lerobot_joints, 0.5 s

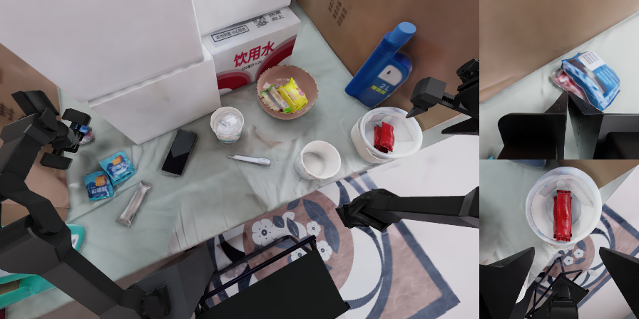R joints -53 83 83 -86 0 0, 154 -506 205, 5 -6 -100, -79 -62 -1, 85. L joints 8 140 115 -37 -21 -43, 562 454 38, 38 42 -82, 82 -57 10, 0. Camera 117 20 594, 30 -12 -95, -37 -93 0
{"right_j1.pos": -52.5, "right_j2.pos": 83.0, "right_j3.pos": 83.3, "right_j4.pos": -85.9, "right_j5.pos": -0.5, "right_j6.pos": -0.4, "right_grip.pos": 99, "left_j1.pos": 8.3, "left_j2.pos": 140.1, "left_j3.pos": 115.0, "left_j4.pos": -36.7, "left_j5.pos": -21.0, "left_j6.pos": -43.5, "left_grip.pos": 0}

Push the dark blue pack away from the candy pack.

{"right_j1.pos": -52.5, "right_j2.pos": 83.0, "right_j3.pos": 83.3, "right_j4.pos": -85.9, "right_j5.pos": -0.5, "right_j6.pos": -0.4, "right_grip.pos": 100, "left_j1.pos": 8.1, "left_j2.pos": 142.4, "left_j3.pos": 113.7, "left_j4.pos": -25.6, "left_j5.pos": -20.3, "left_j6.pos": -40.9, "left_grip.pos": 0}
